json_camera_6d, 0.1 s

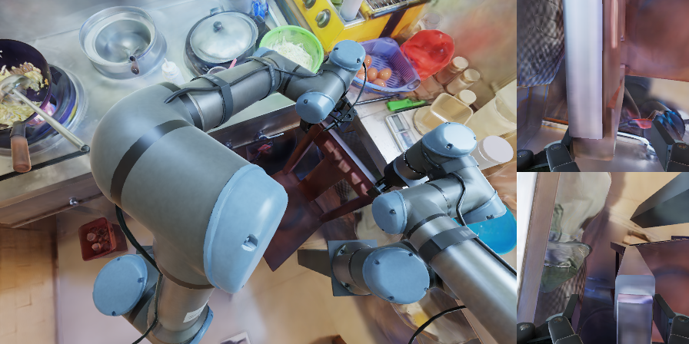R 388 53 716, 3 39 92, -82 53 -20, 65. L 196 -165 786, -1 32 95, -82 54 -20, 65. Camera 765, 2 -32 -95
{"right": {"position": [0.388, 0.053, 0.716], "rotation": [0.566, 0.754, -0.333, -0.824, 0.532, -0.197], "gripper": 0.065}, "left": {"position": [0.196, -0.165, 0.786], "rotation": [0.570, 0.780, -0.258, -0.821, 0.536, -0.195], "gripper": 0.065}}

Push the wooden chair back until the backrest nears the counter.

{"right": {"position": [0.391, 0.047, 0.717], "rotation": [0.580, 0.748, -0.323, -0.814, 0.547, -0.196], "gripper": 0.064}, "left": {"position": [0.193, -0.165, 0.785], "rotation": [0.585, 0.770, -0.254, -0.811, 0.550, -0.199], "gripper": 0.064}}
